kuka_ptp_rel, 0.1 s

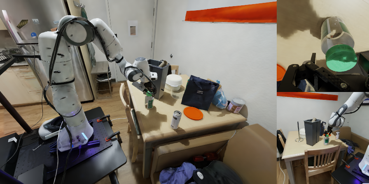R joints 2 9 -3 -138 4 165 -10, 576 -17 148, 30 1 -95, -6 100 0, 87. Camera 68 -614 693, 45 70 -56, 84 -55 0

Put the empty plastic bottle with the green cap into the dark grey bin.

PTP_REL {A1 0.05, A2 0.01, A3 -0.04, A4 -0.04, A5 -0.02, A6 0.08, A7 0.03}
